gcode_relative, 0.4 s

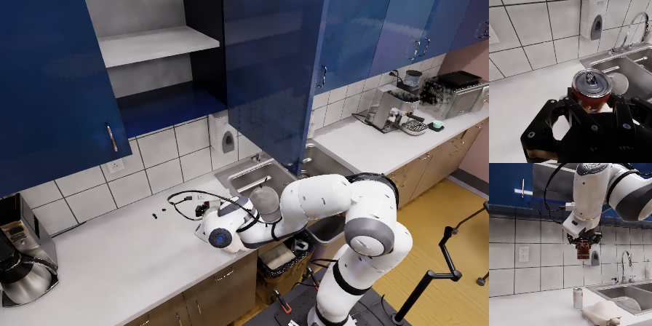R 527 191 343, 82 -33 -48, -38 -93 -1, 58. Camera -216 533 1200, 65 -44 -62, -56 -83 0

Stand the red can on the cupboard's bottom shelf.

G91 G1 X34.6 Y-16.1 Z108.1 A0.2 B-0.2 C10.7 S17.9
